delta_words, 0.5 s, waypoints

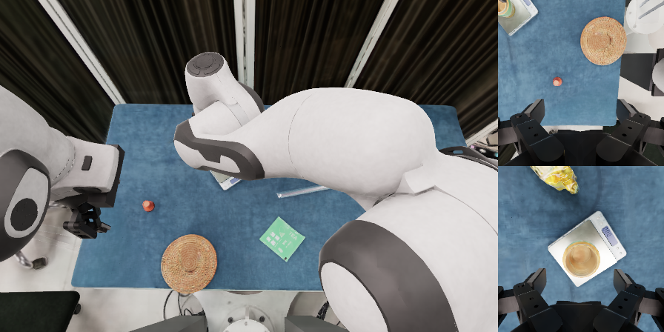R -81 729 375, 0 100 0, 0 0 -100, 80. L -272 535 155, 2 100 -1, -1 -1 -100, 85. Camera 843, -1 92 40, 100 1 0

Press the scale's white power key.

R right 1 down 1 near 49 ccw 19 close 63
